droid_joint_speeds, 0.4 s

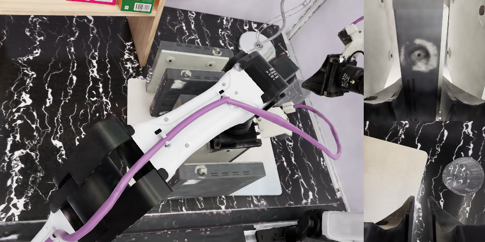R joints -19 82 67 -33 -23 -19, 368 -368 193, 72 18 -67, 19 -98 -6, 16. L joints -58 119 116 -71 11 33, 218 -68 166, -2 -32 -95, -100 6 0, 33. Camera 5 202 697, 42 -33 -85, -14 -94 29

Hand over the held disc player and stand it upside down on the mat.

[0.10, -0.79, -0.58, 0.31, -0.92, -0.95, 0.22, 0.18, -0.58, 0.01, -0.30, -0.14, 0.18, 1.00]
